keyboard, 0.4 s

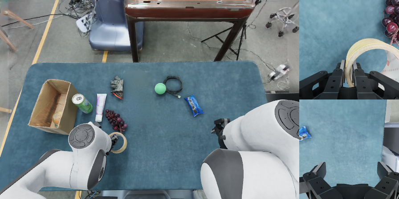R 224 562 69, 0 100 1, 0 1 -100, 85. L -179 776 83, 0 100 1, 70 -1 71, 10. Camera 870, 1 92 39, 100 -1 0

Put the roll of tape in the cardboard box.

L> a53 r85 w42 q1 x10
